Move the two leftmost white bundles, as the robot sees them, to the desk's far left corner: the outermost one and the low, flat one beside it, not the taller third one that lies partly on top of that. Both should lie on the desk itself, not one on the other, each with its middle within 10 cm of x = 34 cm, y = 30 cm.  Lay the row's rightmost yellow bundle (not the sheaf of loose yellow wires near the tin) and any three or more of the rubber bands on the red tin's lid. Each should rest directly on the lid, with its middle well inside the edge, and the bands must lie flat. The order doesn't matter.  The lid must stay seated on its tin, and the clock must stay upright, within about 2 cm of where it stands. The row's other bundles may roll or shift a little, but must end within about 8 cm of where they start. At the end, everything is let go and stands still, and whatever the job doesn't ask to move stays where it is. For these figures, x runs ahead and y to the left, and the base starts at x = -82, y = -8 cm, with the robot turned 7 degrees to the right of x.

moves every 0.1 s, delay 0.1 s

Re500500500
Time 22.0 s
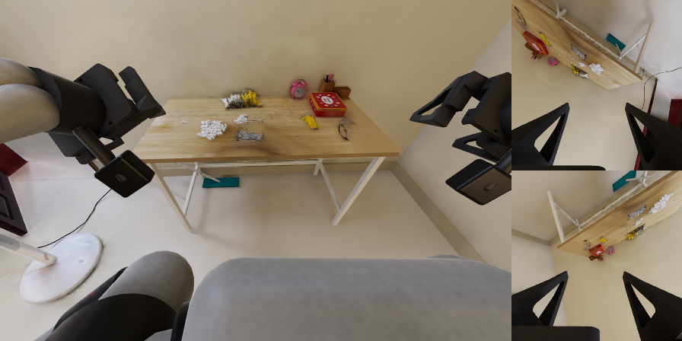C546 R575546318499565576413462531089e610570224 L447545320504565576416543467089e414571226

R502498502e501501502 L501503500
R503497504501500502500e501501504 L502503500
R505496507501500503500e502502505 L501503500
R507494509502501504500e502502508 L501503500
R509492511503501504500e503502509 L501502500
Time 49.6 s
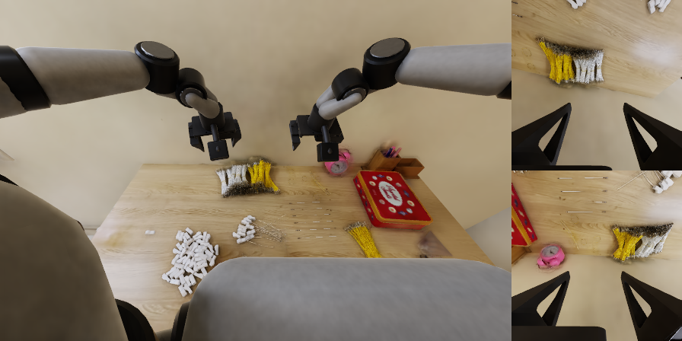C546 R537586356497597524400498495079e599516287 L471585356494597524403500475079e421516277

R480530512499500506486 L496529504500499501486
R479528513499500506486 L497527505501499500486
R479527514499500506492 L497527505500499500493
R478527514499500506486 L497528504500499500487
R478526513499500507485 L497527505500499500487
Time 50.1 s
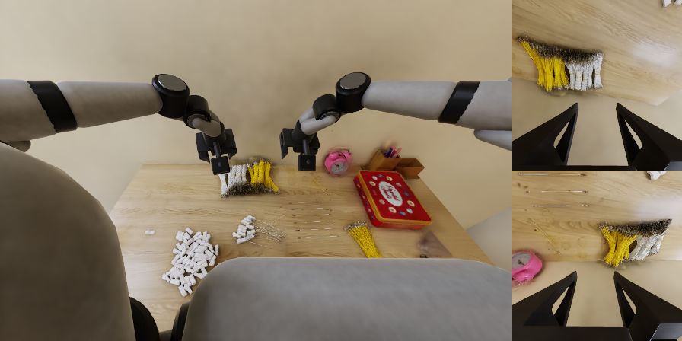C546 R528601363488597522401489495057e595527296 L469599358493597524404500473057e421521280

R479524512499500506492 L497526503500499500493
R487516508499500504500 L498517503
R488512507500500503486 L499513502500500500487
R489510508500500503486 L499512504501499500487
R489512507500500503492 L498513503500499500493
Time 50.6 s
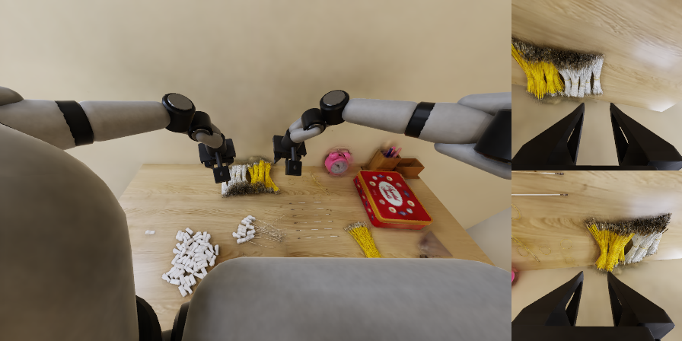C546 R520610367481596521402481495034e590536301 L469608359493597524404500473036e421526283

R491510505 L499512502
R493508504500500502500 L499509502
R494505504 L500507502
R495505504500500502500 L499506502
R495505504 L498506502
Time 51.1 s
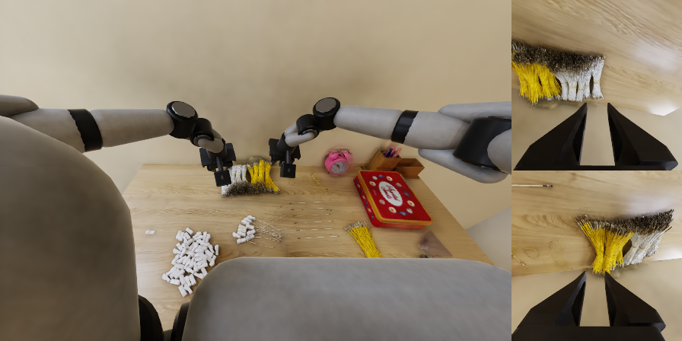C546 R517615369478595521402478495029e588540303 L468613360493597523404500472032e422529284

R496505504499500502500 L499506501
R495504504 L499506501
R497502502 L499504501
R498500501 L499502502
hold
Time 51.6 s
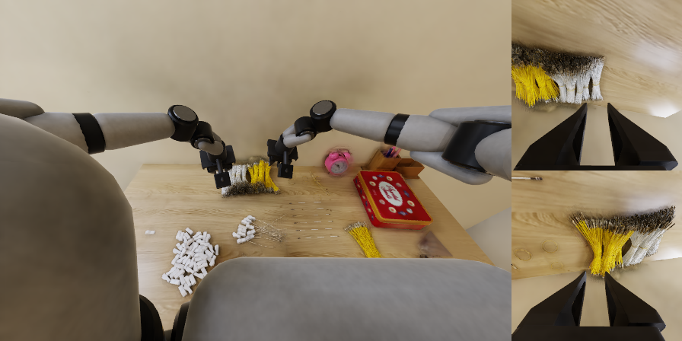C546 R515617371476595520403477495029e586543304 L468615360493597523404500472032e422530285

hold
R496514505 L498509504
R494528508501499501500 L497519507
R494524503 L499515505
R493519500 L500514504501499499500
R493520503 L499517506
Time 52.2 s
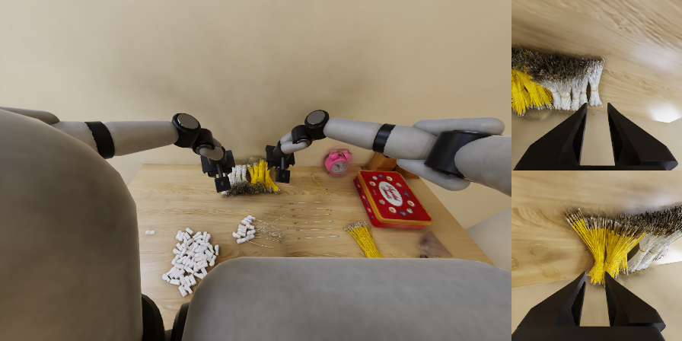C546 R514626373475595520403476495029e583548305 L467621361493597523404500472032e423534287

R493520504 L498520507
R492520501 L499521505
R493518502 L501517506
R493516504 L500515506
R498511502500499493500 L500514505
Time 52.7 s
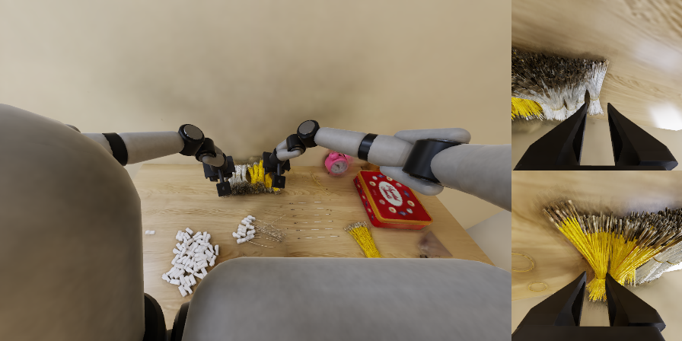C546 R512635375476595521403476494029e577553307 L466630364493597523404500471032e424539289

R502506500500499487500 L500513504
R504501501501499483500 L500513505
R506502500501500482500 L500512505
R506501500500500489495 L500507503500500500495
R504500500500500496495 L501501502500500500495
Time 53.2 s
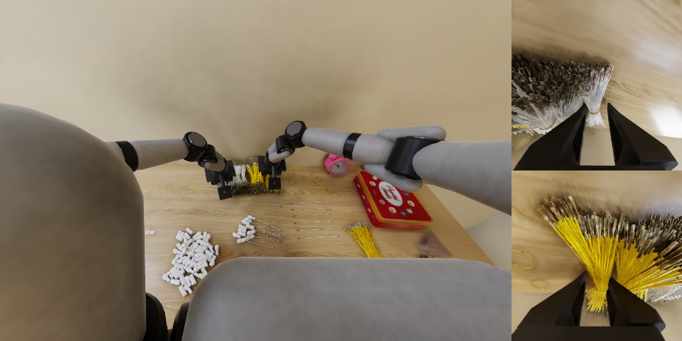C546 R512638376495598521400496493029e570553309 L466637366493597523404500471031e426543291

R502499500500501499490 L500498502501500500490
R502499500500501499490 L500498502501500500490
R502499499500500499490 L500499501500500500490
R502500499500500499492 L500499501500500500491
R502500500500500499493 L500498501500500500493
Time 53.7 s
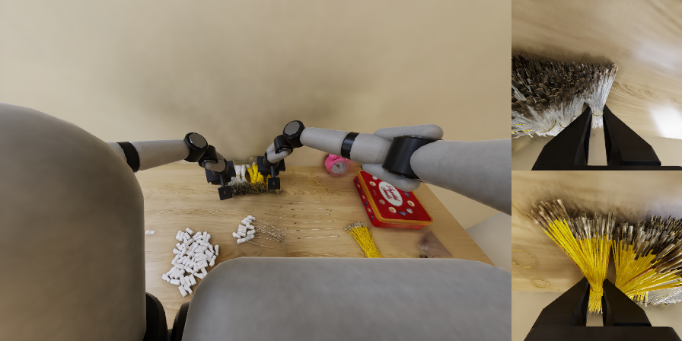C546 R512638376497598521400498493013e569553310 L466638366493597524404500471015e426544292

R502499500500500499494 L500498501500500500493
R501499500500500500495 L500499500500500500495
R501499500500500500495 L500499500500500500495
R504494499500500500505 L494497498500501500505
R507490499 L489494497
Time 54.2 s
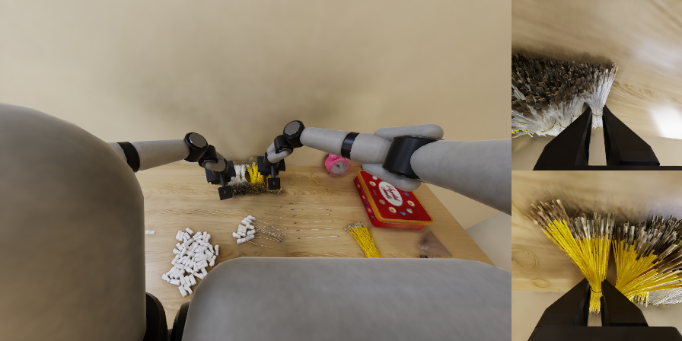C546 R513638375497598521400498493011e570553310 L466638366493597524404500471014e426544291

R508488500 L487493496
R507484502 L485488495
R506481501 L488482495
R505486502 L493485497
R503491503 L497493498
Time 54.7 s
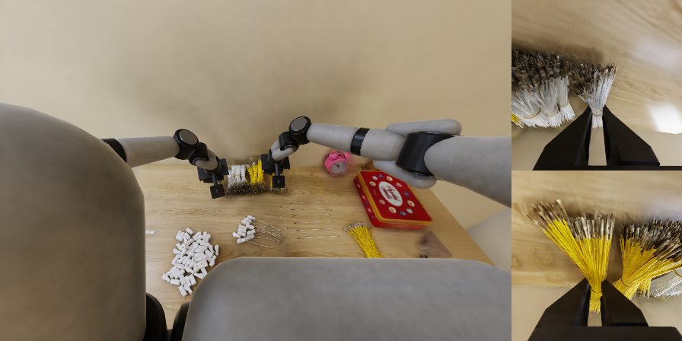C546 R517634375497598521400498494012e574550309 L459634366492597525404500470014e424541289

R499495501 L502498497
R498495501 L502499497
R498495501 L502499497
R498496501 L502499497
R498496501 L502499498
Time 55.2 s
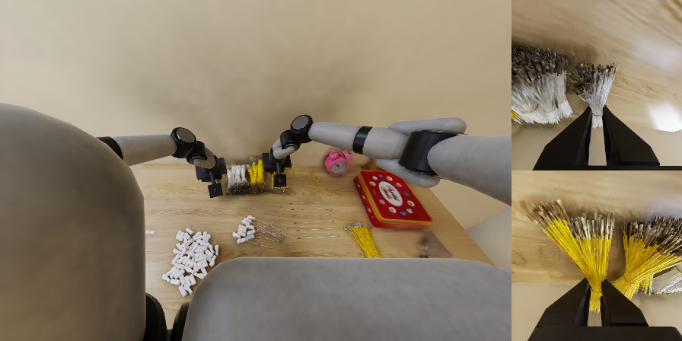C546 R517633375497598521400499494012e574549309 L458633365492597524404500470014e423540288

R499496501 L502498499
R499497501 L501498499
R500498501 L501498500
hold
hold
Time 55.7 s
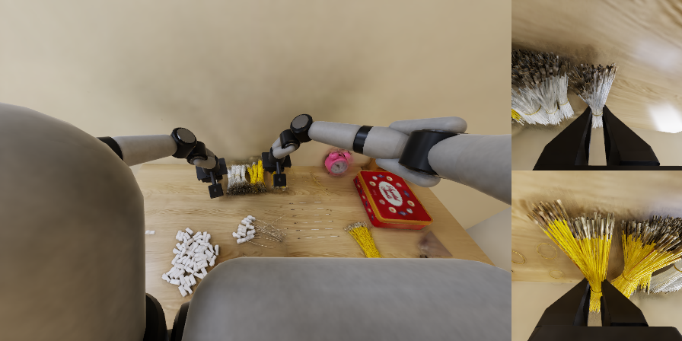C546 R517633375497598521400498494012e575549308 L459633365493597524404500471014e423539288

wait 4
R512494493500501500500 L491496499
R525489487500502500500 L483492499500501500500
R536485486500504499500 L475490499
R528490495500504498500 L483493501
R525490493500503499500 L482494502501501501500
R525488487 L479494501501502501500
